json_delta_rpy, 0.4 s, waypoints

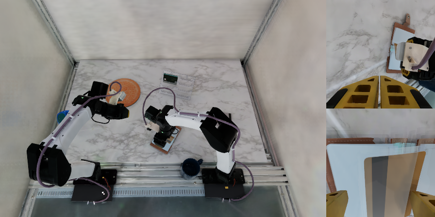R 186 -25 26, -5 2 -100, 87 -49 -6, 65. L 253 152 163, 19 -61 -77, -26 -79 56, 0. Camera -173 -10 954, 51 -1 -86, -1 -100 1

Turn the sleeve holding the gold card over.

{"right": {"position": {"x": 3.7, "y": -3.1, "z": -0.2}, "rotation": {"roll": 0.0, "pitch": 0.4, "yaw": 0.1}, "grip": 0.58}, "left": {"rotation": {"roll": -0.1, "pitch": -0.1, "yaw": -0.1}}}
